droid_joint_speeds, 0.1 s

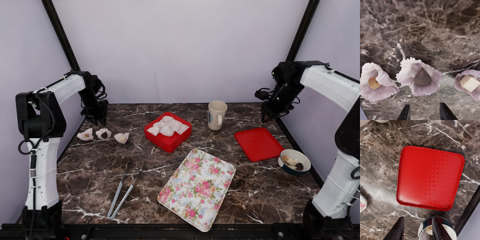R joints 7 102 97 -72 -4 -17, 378 -360 181, 21 9 -97, 38 -93 0, 35. L joints -1 132 123 -79 0 3, 456 396 95, 3 0 -100, -7 -100 0, 36. Camera -171 -3 652, 76 1 -65, 0 -100 -1

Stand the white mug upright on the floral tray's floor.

[0.36, 0.56, 0.65, 0.50, 0.12, 0.43, 0.62, 0.00, 0.00, 0.01, -0.01, 0.00, 0.00, 0.63]
